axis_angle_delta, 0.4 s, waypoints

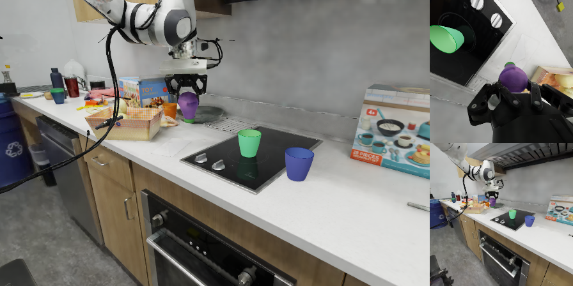R 749 253 168, 25 19 -95, -63 78 -1, 63. Camera 163 -372 351, 70 60 -37, 65 -76 0

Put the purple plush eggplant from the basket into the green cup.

position: 5.7 -16.3 0.3; rotation: -0.02 0.04 -1.00 25.7; gripper: 2.3
